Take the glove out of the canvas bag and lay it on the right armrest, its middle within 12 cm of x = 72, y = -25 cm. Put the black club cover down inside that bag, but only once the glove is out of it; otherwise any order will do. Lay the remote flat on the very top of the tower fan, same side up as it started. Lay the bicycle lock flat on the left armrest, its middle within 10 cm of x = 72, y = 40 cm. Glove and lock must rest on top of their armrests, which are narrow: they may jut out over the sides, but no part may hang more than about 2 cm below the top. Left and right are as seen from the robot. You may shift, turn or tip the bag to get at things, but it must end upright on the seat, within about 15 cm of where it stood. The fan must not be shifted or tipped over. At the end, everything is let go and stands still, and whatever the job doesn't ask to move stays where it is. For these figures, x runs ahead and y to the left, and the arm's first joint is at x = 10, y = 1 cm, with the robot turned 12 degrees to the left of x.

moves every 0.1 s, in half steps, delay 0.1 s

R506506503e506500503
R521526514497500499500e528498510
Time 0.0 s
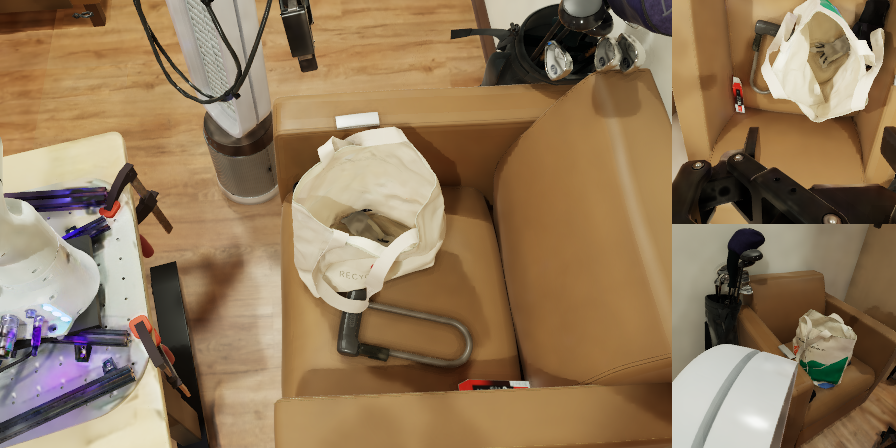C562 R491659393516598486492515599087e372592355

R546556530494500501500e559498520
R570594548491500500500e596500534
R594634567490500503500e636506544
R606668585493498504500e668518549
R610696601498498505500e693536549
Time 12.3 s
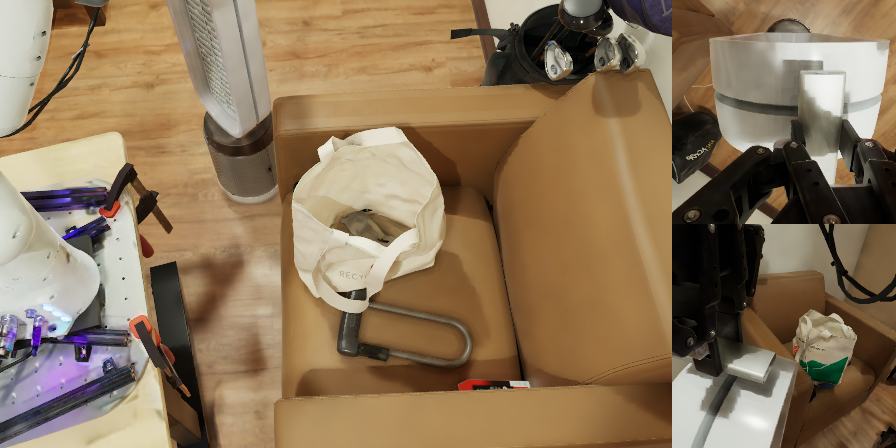C562 R428681525500600500429500571030e412624408

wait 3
R498512492
R498520488
R496526484
R495522487
R495520491
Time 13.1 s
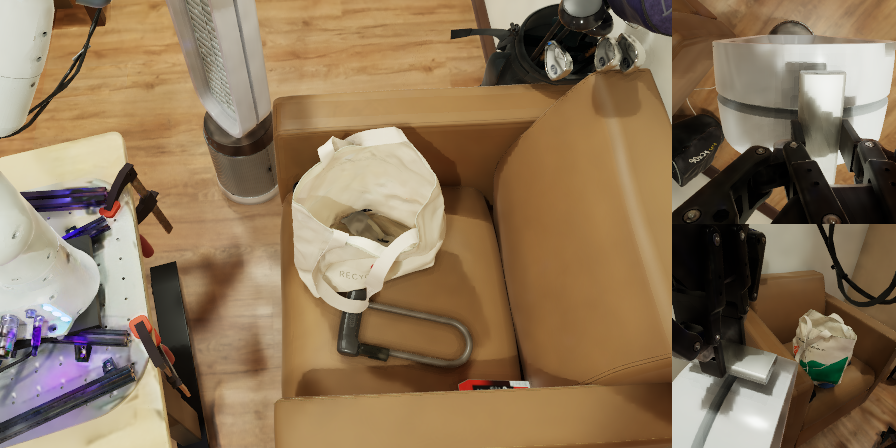C562 R428684524500600498430501571030e413624407

R493518492
R493516492
R494516494
R494516494
R494514494
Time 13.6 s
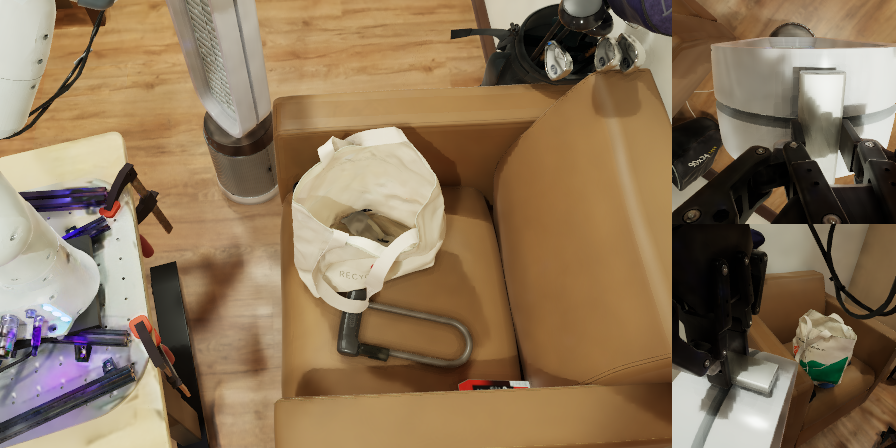C562 R428687524499600498430501571030e414624407

R494508494
R494504494
R494502494504498498522
R494502494504498498522
R494504494502498499522
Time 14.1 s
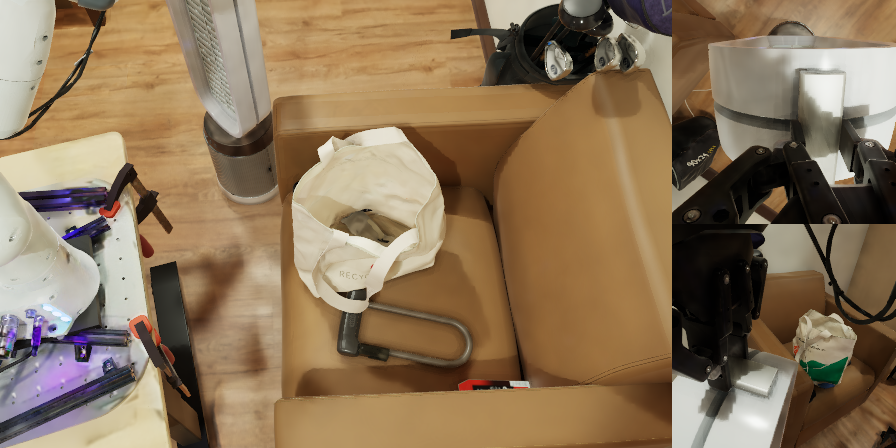C562 R428688524500600499429500571038e414623406

R493504492500500500514
R493506495500500500505
R494504497
R495502498
hold
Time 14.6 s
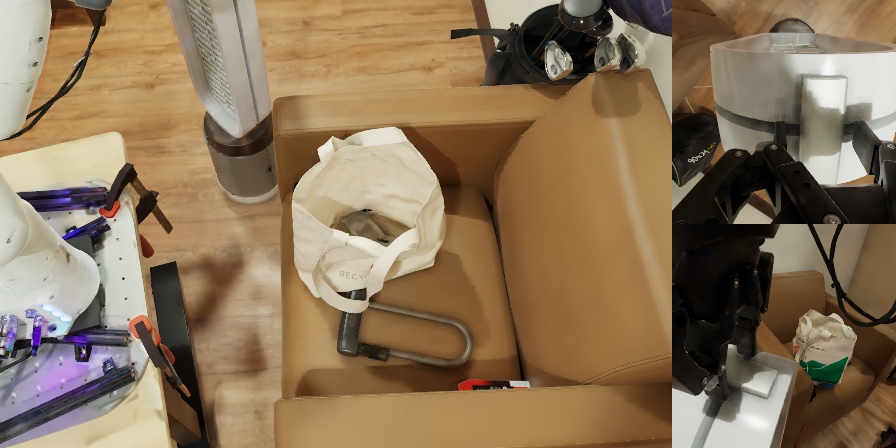C562 R428688523501600500429501571052e414622404

hold
hold
hold
hold
hold
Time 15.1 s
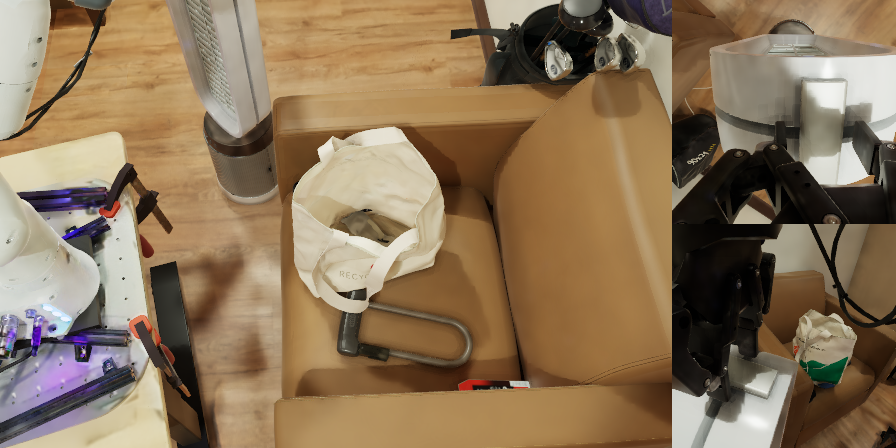C562 R428688523501600500429501571052e414621404

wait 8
R509458488
R517418473498498501500
R532428446498494501500
R544454421496490500500
R550490404496490500500
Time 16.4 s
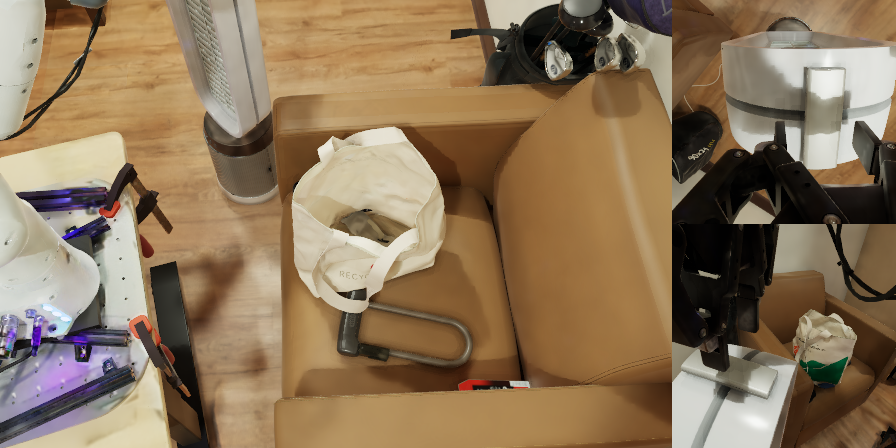C562 R430679521500600502429498571052e414619401

R539512413493490499500
R537526414495490498500
R535532415495490496500
R539534408495490496500
R531528419497492495500
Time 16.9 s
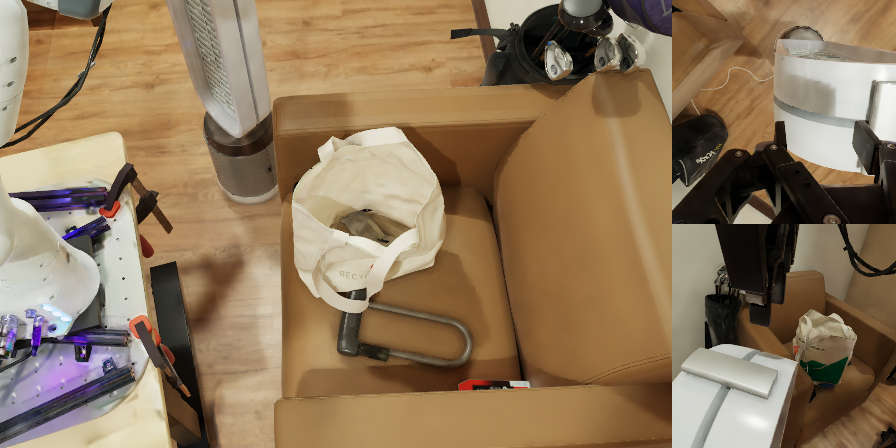C562 R440680507497600500426498568052e416611389

R534528417497490495500
R534528413497490495500
R539530405497490495500
R533524418497490495500
R534526417497490495500
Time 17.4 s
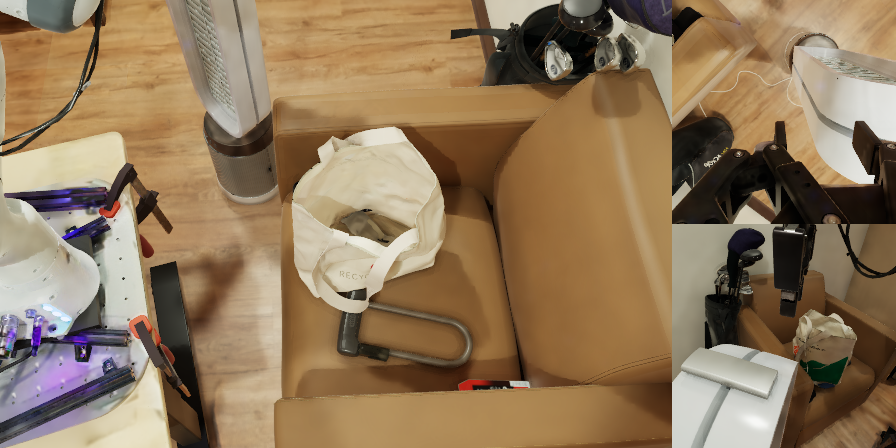C562 R448684494497600500424498565052e415605379

R535526415497490495500
R539528408497490495500
R532524421497492495500
R534524420497490495500
R534526417497490495500
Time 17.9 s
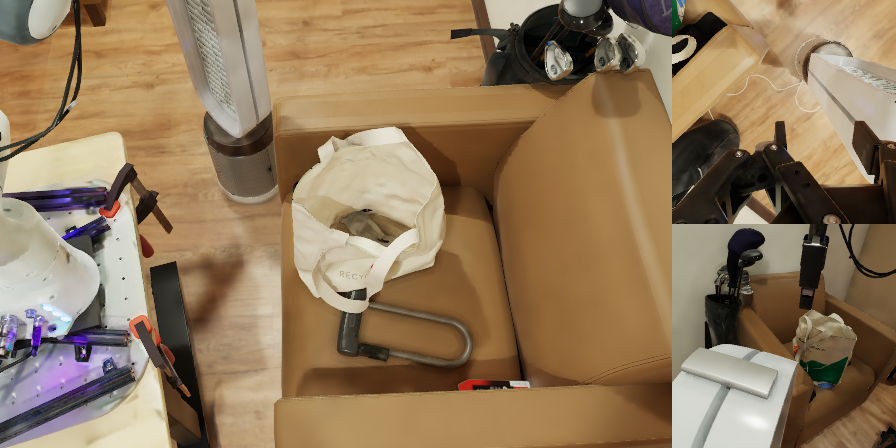C562 R454687482497600500422497563052e411601372

R540528410497490495500
R533524423496492493500
R534524420496490493500
R533524418496490493500
R538526411497488495500
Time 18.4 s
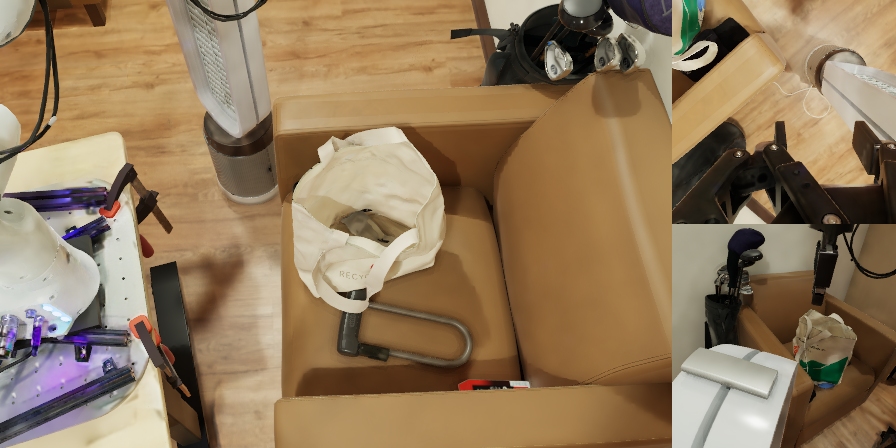C562 R462691470497600500420497560052e405598368

R533522423496490493500
R535522422496490493500
R536524421496490493500
R541526412495490496500
R536524423495492496500
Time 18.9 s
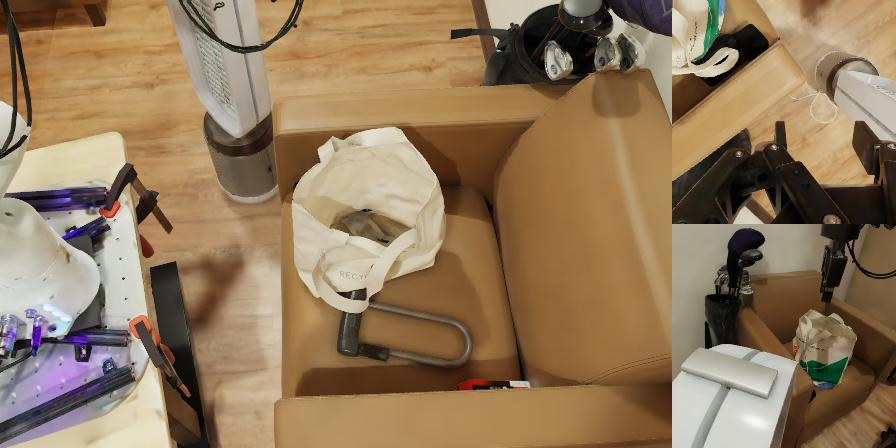C562 R470695456497600500417498556052e399595366

R537524423495492496500
R539524422497490495500
R541526413497490495500
R535522426497490495500
R534522424495490496500
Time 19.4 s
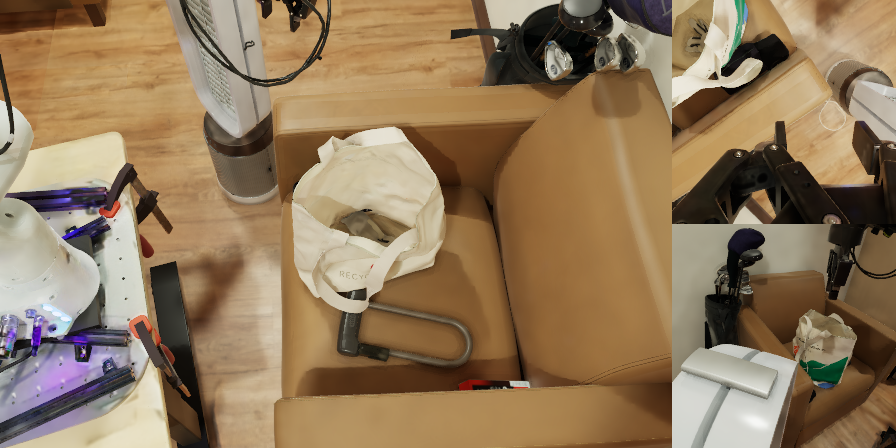C562 R478699442497600500415498553052e396594365

R535524422495490496500
R540526414496490497500
R531524428496490497500
R533524427496490497500
R535524426498490496500
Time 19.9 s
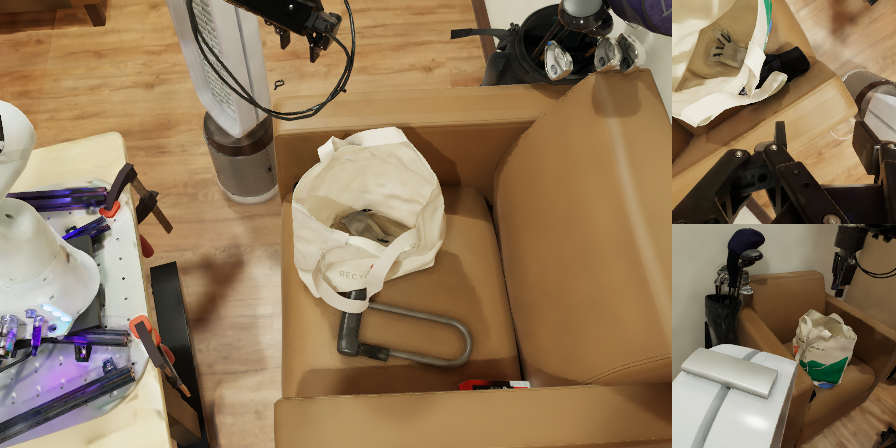C562 R486702430498600498414499550052e396594364

R540528419498488496500
R532524430496490497500
R534524429496490497500
R536526428496488497500
R543530420496486497500
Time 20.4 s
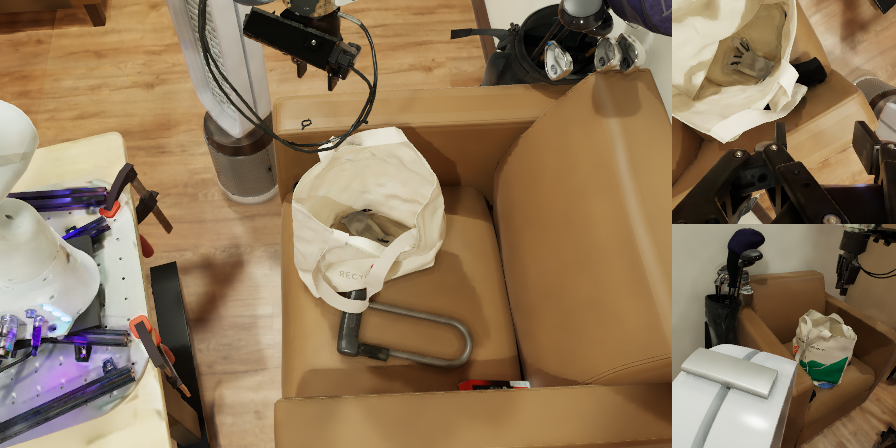C562 R493705417498600499412499548052e397594362

R537530430495488498500
R538532429496488500500
R540536428496486500500
R546538422496486500500
R538532436497486499500
